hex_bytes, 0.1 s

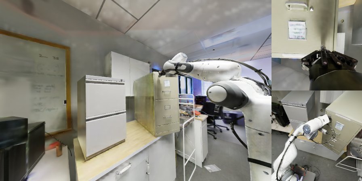R 284 -175 972, -32 30 90, -94 2 -34, 0. Camera 540, 0 -2 100, 100 3 0

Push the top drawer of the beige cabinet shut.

7F280580D800800800FFC
